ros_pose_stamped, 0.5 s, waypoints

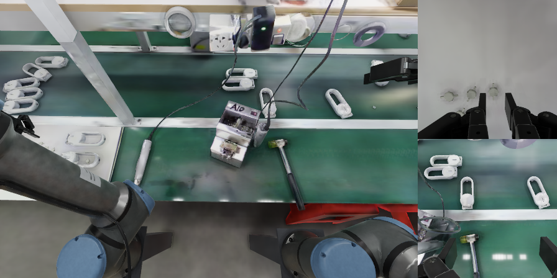R 369 -367 438, 50 1 -87, 1 -100 0, 88. L 393 720 53, 1 0 -100, 100 -10 1, 23. Camera 77 5 762, 42 1 -91, 1 -100 0
right_pose: {position: {x: 0.3695, y: -0.3670, z: 0.4377}, orientation: {x: -0.967, y: -0.004, z: -0.256, w: 0.002}}
right_gripper: {position: 0.0875}
left_pose: {position: {x: 0.3929, y: 0.7195, z: 0.0533}, orientation: {x: 0.741, y: 0.671, z: 0.003, w: 0.003}}
left_gripper: {position: 0.0226}

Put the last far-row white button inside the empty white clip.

right_gripper: {position: 0.0876}
left_pose: {position: {x: 0.3922, y: 0.7198, z: 0.0242}, orientation: {x: 0.741, y: 0.671, z: 0.001, w: 0.002}}
left_gripper: {position: 0.0222}
